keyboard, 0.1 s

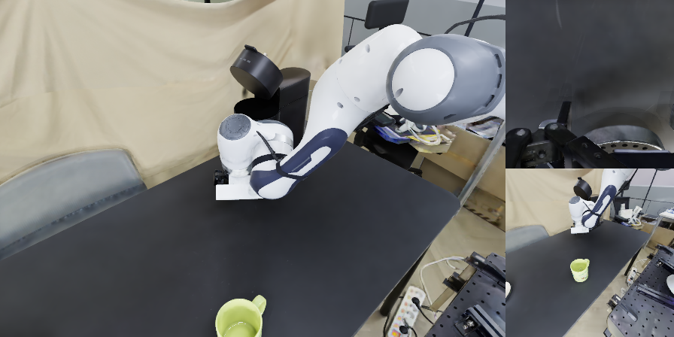R -43 653 710, -2 91 41, -100 0 -5, 84. Camera 663, 0 63 78, 100 0 0

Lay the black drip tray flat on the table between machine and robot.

> w4
